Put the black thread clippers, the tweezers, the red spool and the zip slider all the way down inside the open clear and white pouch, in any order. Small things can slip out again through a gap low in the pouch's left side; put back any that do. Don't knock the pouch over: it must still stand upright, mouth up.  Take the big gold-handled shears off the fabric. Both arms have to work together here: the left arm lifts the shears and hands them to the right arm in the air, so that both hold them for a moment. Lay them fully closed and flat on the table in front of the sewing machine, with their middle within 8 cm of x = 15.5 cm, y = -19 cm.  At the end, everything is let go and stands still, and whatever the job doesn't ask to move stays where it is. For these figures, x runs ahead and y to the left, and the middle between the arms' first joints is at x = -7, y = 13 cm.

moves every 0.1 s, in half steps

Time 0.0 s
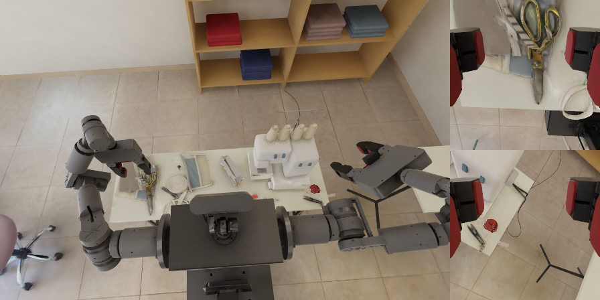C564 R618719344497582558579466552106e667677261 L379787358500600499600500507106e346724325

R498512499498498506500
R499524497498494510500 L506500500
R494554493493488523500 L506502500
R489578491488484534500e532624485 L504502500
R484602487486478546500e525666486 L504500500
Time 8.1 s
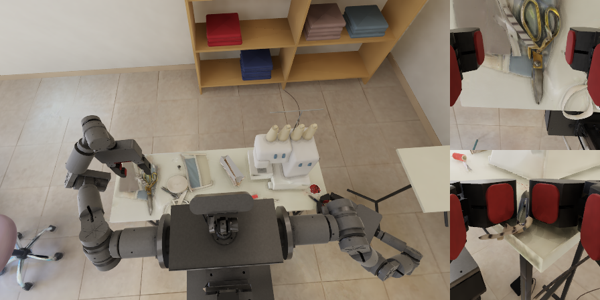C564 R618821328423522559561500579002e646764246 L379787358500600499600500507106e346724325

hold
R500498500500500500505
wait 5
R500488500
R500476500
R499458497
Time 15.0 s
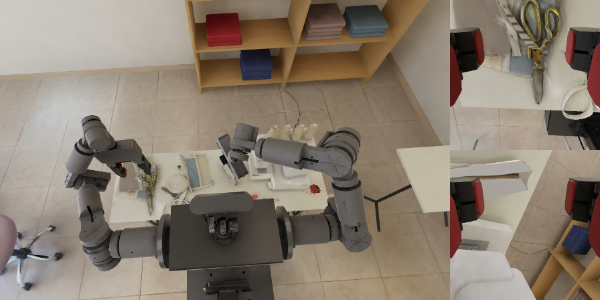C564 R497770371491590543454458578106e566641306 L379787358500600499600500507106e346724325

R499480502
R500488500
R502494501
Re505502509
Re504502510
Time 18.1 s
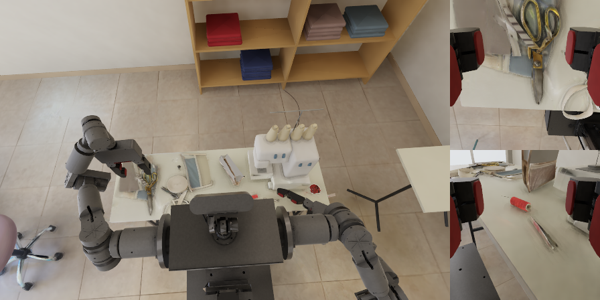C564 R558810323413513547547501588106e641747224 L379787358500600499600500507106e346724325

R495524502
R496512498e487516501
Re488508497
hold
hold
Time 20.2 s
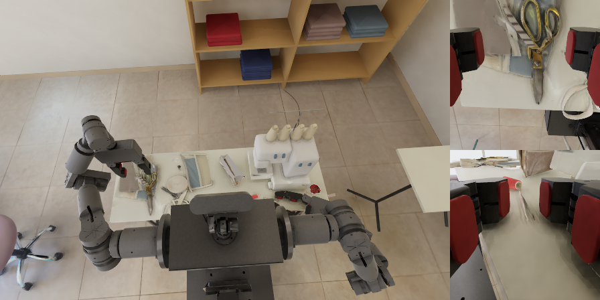C564 R560820329409511539540501592045e642761240 L379787358500600499600500507106e346724325

R500506500
R500506500
R500504500501500498506
hold
hold
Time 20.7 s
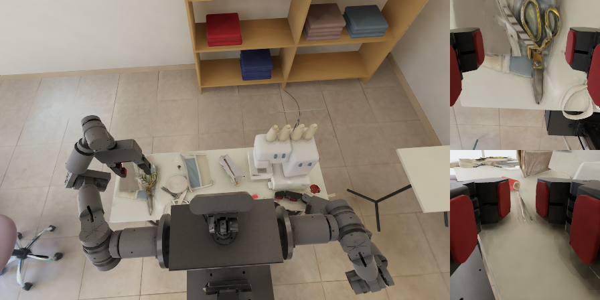C564 R560820330409511540540501592044e642761240 L379787358500600499600500507106e346724325

hold
hold
hold
hold
R500504500501500498505
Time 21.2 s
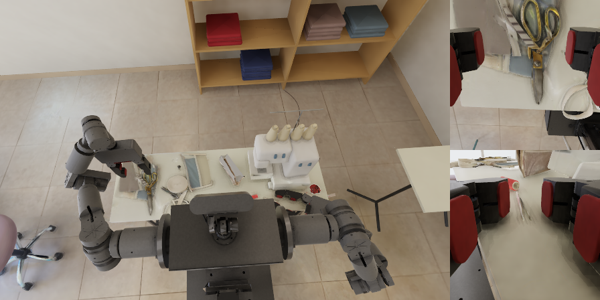C564 R560820330409511540540501592047e642761240 L379787358500600499600500507106e346724325

hold
hold
hold
hold
hold
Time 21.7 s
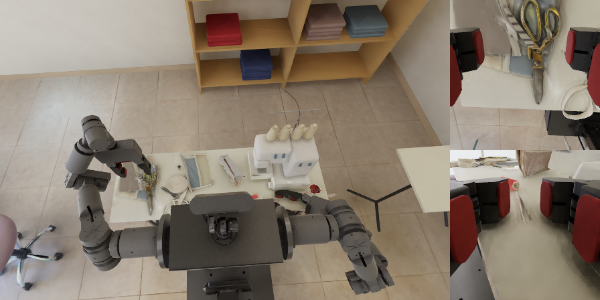C564 R560820330409511540540501592044e642761240 L379787358500600499600500507106e346724325

hold
hold
R501502498501500498505
hold
hold
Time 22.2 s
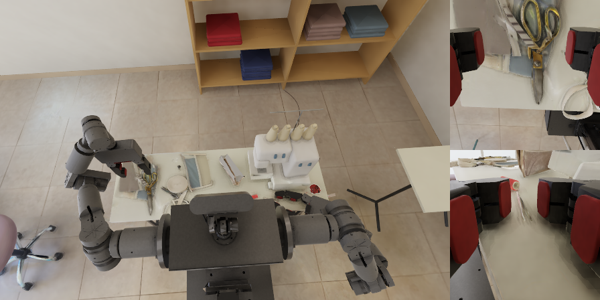C564 R560820330409511540540501591044e642761239 L379787358500600499600500507106e346724325

hold
hold
hold
hold
hold
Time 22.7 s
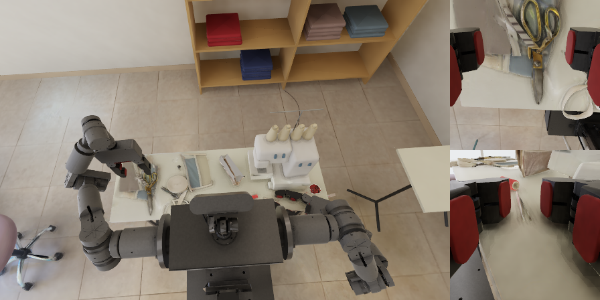C564 R560820330409511540540500591046e642761239 L379787358500600499600500507106e346724325

hold
hold
hold
hold
hold
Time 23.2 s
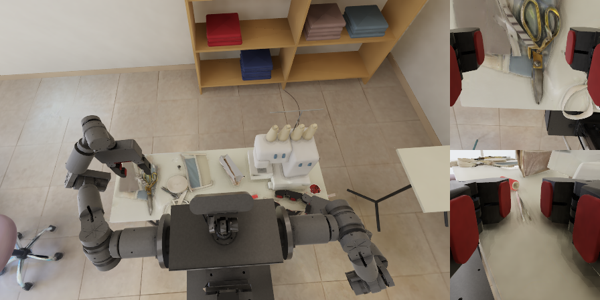C564 R560820330409511540540500591046e642761239 L379787358500600499600500507106e346724325

hold
hold
hold
hold
hold
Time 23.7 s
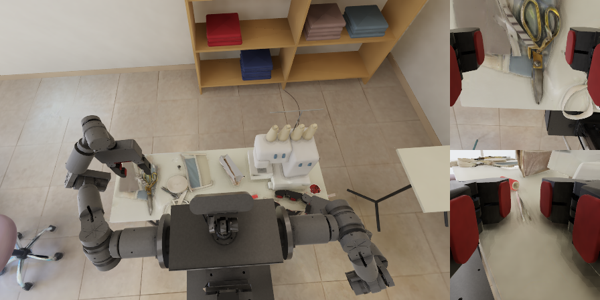C564 R560820330409511540540500591045e642761240 L379787358500600499600500507106e346724325

hold
hold
hold
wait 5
R500504500500498500495
R500506500500498500495
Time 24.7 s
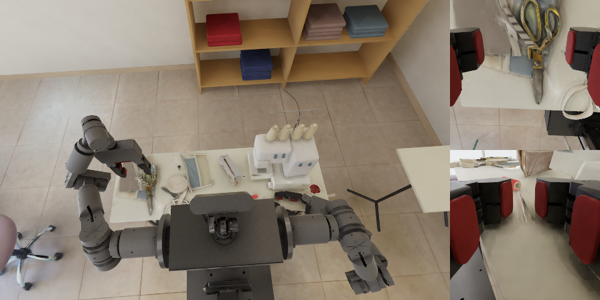C564 R560820330409511539540501592036e642761240 L379787358500600499600500507106e346724325

R501490498501500498489
R500476494501500498489
R501456492500500500491
R500442489500500500493
R499454491500500500496
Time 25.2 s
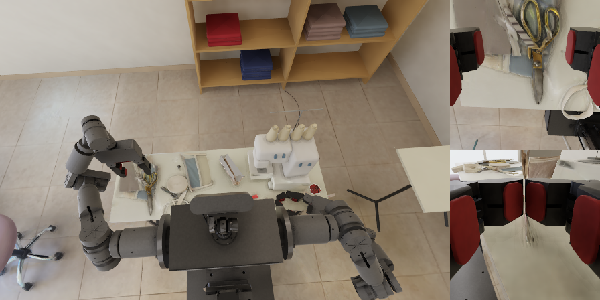C564 R560812328409512539539500592002e644755235 L379787358500600499600500507106e346724325

R502474494
R502488496
R500496500499500502505
hold
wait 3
R497504501500502500540
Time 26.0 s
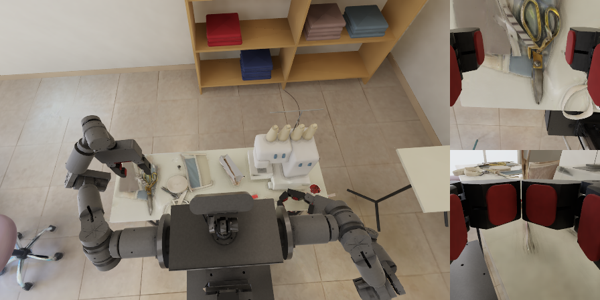C564 R560810327409512539539500592014e645754233 L379787358500600499600500507106e346724325

R495508502500504500540
R491516507500504500519
R487522510500506500500
R485528509500506500500
R485532509500506500508
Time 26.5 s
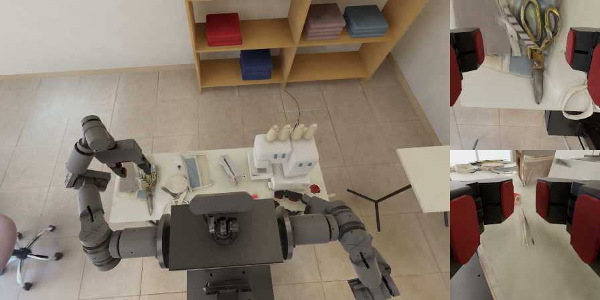C564 R558815329411512544544500590041e641756232 L379787358500600499600500507106e346724325

R489528506500506500509
R491524505
R497518503
R499512502500500500508
R500508500500500500508
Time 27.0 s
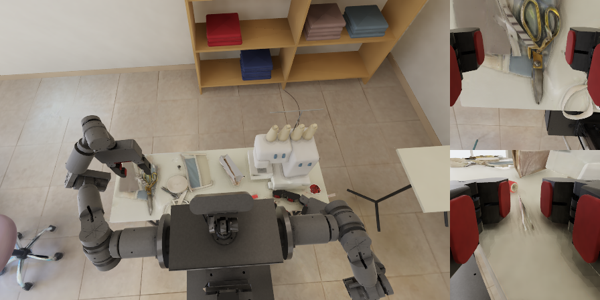C564 R557820330412512546546501589045e638760233 L379787358500600499600500507106e346724325

R500506500
R500506500
R498508499501500498506
R500508500
R502510501
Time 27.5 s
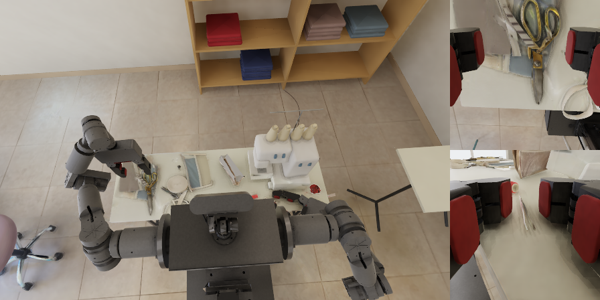C564 R556820331412511546546501589043e638760234 L379787358500600499600500507106e346724325

R502508501
R500506500
R500506500
R502506501
R500506500
R500506500
R502506501
R502506501
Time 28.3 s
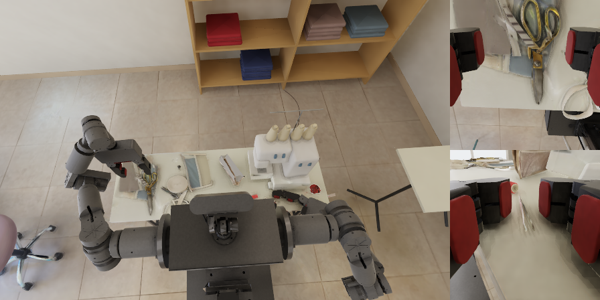C564 R556820331412511546546501589043e638761234 L379787358500600499600500507106e346724325

R502506501
R500506500
R500506500
R502506501
R502506501
R500506500501500498495
R500506500501500498495
R502506501501500498489
R502506501501500498489
R502504501501500498491
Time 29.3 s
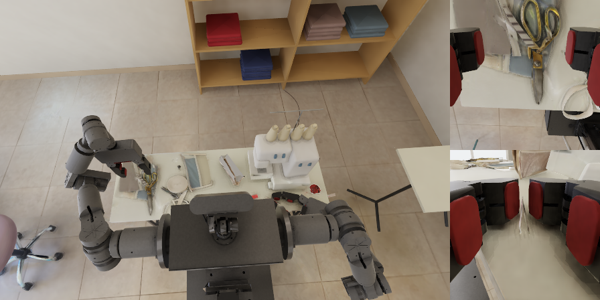C564 R556820331412510546546501589014e638761234 L379787358500600499600500507106e346724325

R500506500501500498494
R502504501
R502504501
R500506500
R501490498
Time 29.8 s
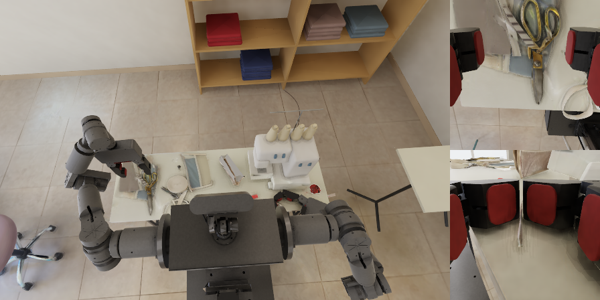C564 R556820331412511546546500589001e638760234 L379787358500600499600500507106e346724325

R502476496
R501458492
R500442489
R500456489
R502474494
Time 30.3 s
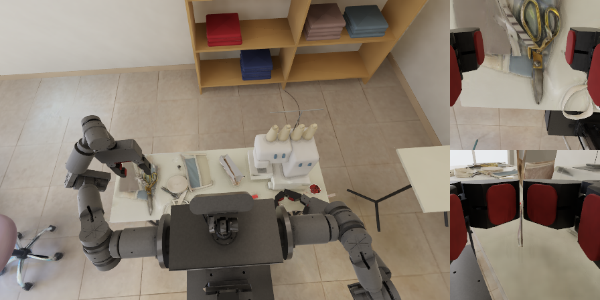C564 R556810328412512545546500589001e640753228 L379787358500600499600500507106e346724325

R501488498
hold
hold
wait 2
R497486501496494494500
R493472501491488485500
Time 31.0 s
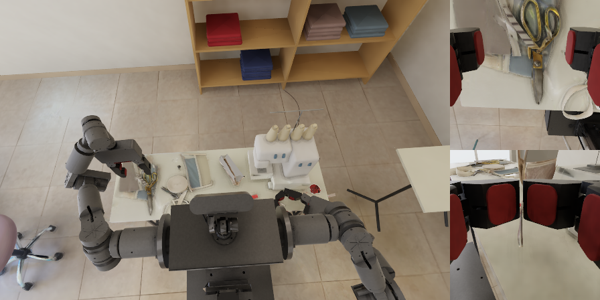C564 R555808329411516543543501590001e645747231 L379787358500600499600500507106e346724325

R486442503482472471500
R477414504474458457500
R460402508476452447500
R442398509479450442500
R422414516490458444500
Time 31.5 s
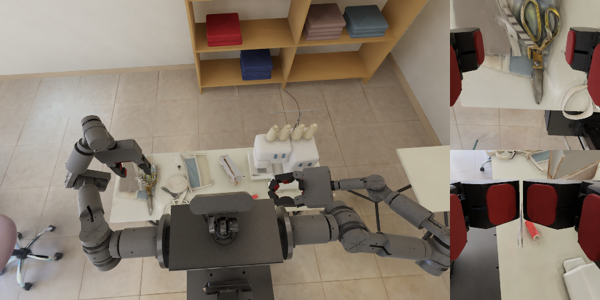C564 R545783331415552505510507599001e669703269 L379787358500600499600500507106e346724325

R401428525493462437500e339112789
R362440526503464439500e270188735
R331448517512464444500e231264667
R343464531526466448500e225332586
R377478553537472452500e247392517
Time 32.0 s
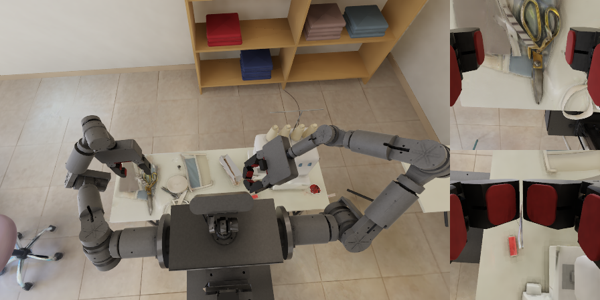C564 R515770341448585496485496599001e621643308 L379787358500600499600500507106e346724325

R416492578543478457500
R440502594548480461500
R458512597549480464500
R468516599549482466500
R476516585543486470500
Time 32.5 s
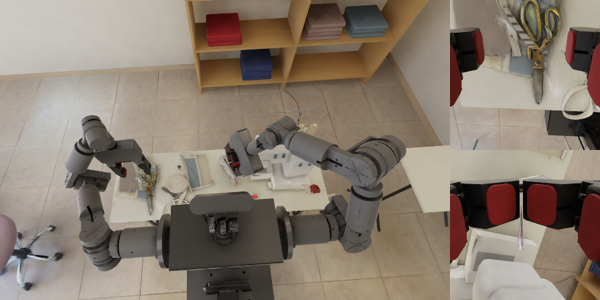C564 R501771366477593530462463585001e576635297 L379787358500600499600500507106e346724325

R479514572536488476500
R487510547523492486500e445518486
R493506527513496490500e473512502
R497500514506498496500
hold
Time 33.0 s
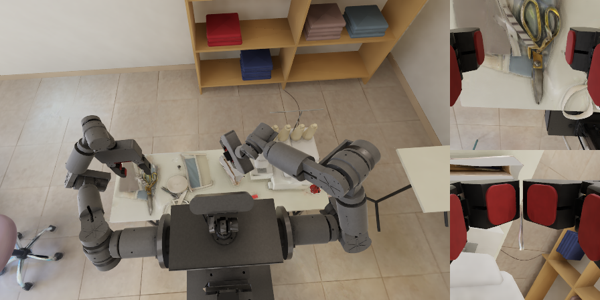C564 R498772377485588544454454576001e562639292 L379787358500600499600500507106e346724325

hold
hold
hold
R492512493495502496500
R483522484491502490500
R482534482491502490500
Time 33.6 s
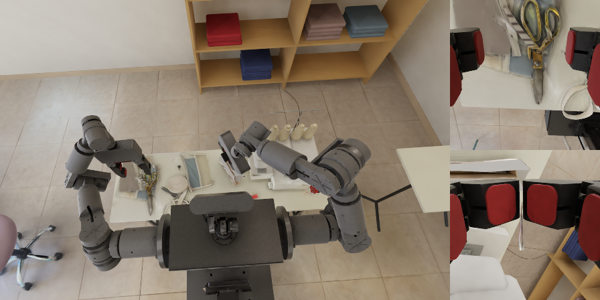C564 R496775375489591541453459578001e558641295 L379787358500600499600500507106e346724325

R483542482490504492500
R489536489495502496500e485520537
R498532495e502510533
R501514503
hold
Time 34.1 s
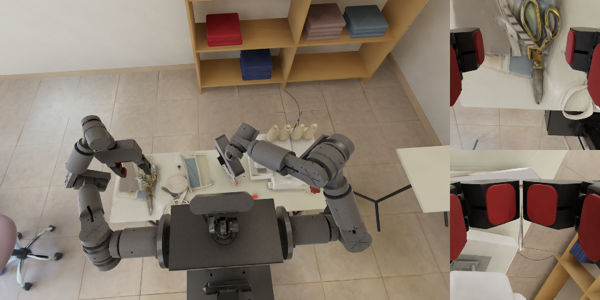C564 R494783373492592538453463580001e554645300 L379787358500600499600500507106e346724325

R501496498500500500534
R500492500500500500534
R499486502500500500528
R499480502500500500533
R497478503500500500528e515498521
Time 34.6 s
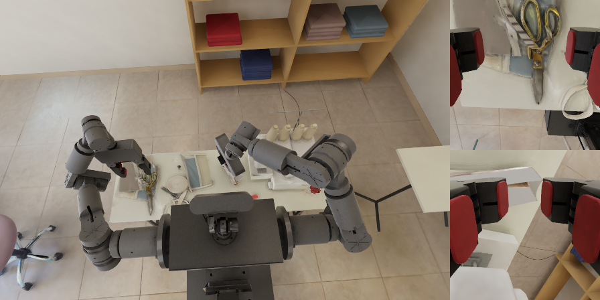C564 R494780373492592538453463580064e555644300 L379787358500600499600500507106e346724325

R495478507500500500532e517500526
R495470511500500500530
R497466507500500500531
R497468503500500500506
R499472502
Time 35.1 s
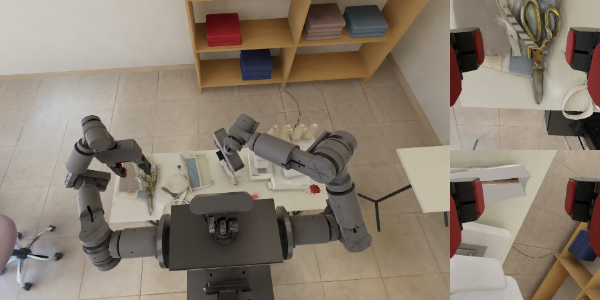C564 R494772374492592538453463581106e558644303 L379787358500600499600500507106e346724325

R499480502e513498516
R499488502e513500521
R498494499
hold
hold
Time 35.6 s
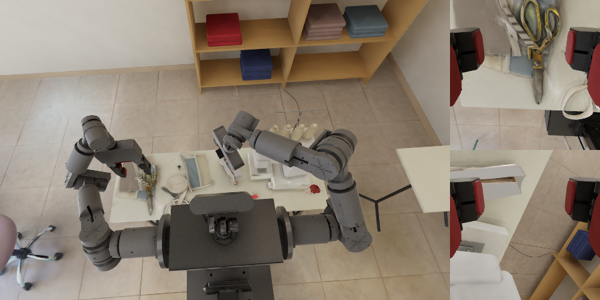C564 R493769375492592538453463580106e562643305 L379787358500600499600500507106e346724325

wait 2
R510498491498492499500
R521496480496486498500
R544490460494472498500
R565486440493458497500
R581482427490446498500e650476529
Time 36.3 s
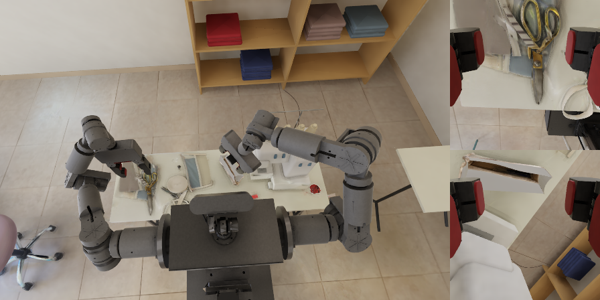C564 R504767363485594530433469567106e578638308 L379787358500600499600500507106e346724325

R590484418488440497500e662494538
R585504420488436493500
R580528420487434488500
R562556432489438485500
R549578442490440481500
